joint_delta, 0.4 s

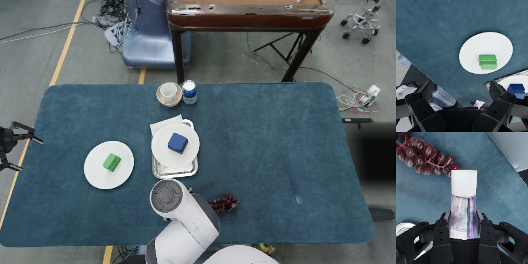R joints 55 1 -10 -154 0 154 130, 296 38 94, 0 -1 -100, -76 65 -1, 33. L joints 13 17 27 -106 -19 92 -64, 429 507 241, -21 -46 -86, 91 -42 0, 85. Camera 247 -27 884, 39 1 -92, 2 -100 0

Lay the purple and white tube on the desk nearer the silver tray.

R528572536564522510479467
